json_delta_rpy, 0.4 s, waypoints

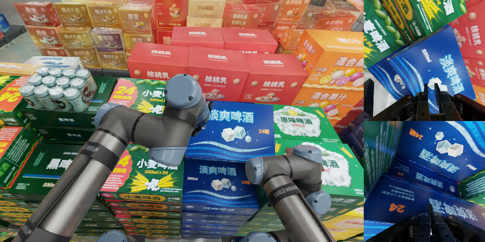R 322 -297 1120, 73 27 -63, -42 90 -11, 0. L 359 -59 1358, 47 -27 -84, 69 -48 54, 16. Camera -88 29 1857, 67 -1 -74, 1 -100 2

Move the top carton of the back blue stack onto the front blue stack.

{"right": {"position": {"x": 0.1, "y": 0.0, "z": 0.1}, "rotation": {"roll": 0.0, "pitch": -0.1, "yaw": 0.0}}, "left": {"position": {"x": -28.3, "y": 16.4, "z": -8.3}, "rotation": {"roll": 7.3, "pitch": -4.0, "yaw": -5.5}, "grip": 0.00}}
